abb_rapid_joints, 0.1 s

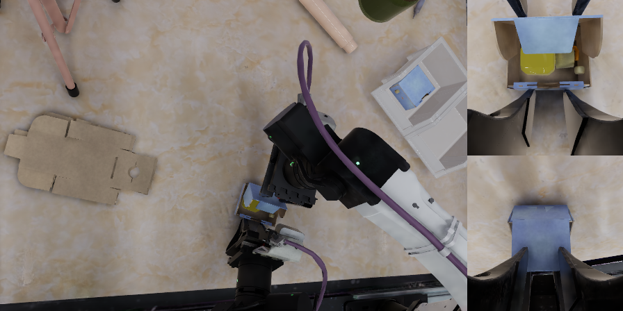R joints 42 121 104 -74 1 60, 272 -28 80, -3 -1 -100, -31 -95 2, 36. L joints -74 98 38 14 -45 -35, 204 -3 23, 82 -26 -51, -32 -95 -2, 35. Camera 302 199 703, 5 -24 -97, -1 -97 24
T_ROB_R: MoveAbsJ [41.6,120.9,104.1,-74.3,0.8,59.6], vmax, fine, tool0;
T_ROB_R: g_MoveTo 35.7;
T_ROB_L: MoveAbsJ [-73.8,98.1,37.6,14.2,-45.1,-35.3], vmax, fine, tool0;
T_ROB_L: g_MoveTo 34.6;

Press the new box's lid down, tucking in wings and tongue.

T_ROB_R: MoveAbsJ [42.9,119.5,100.9,-72.1,0.6,61.4], vmax, fine, tool0;
T_ROB_R: g_MoveTo 34.6;
T_ROB_L: g_MoveTo 33.7;
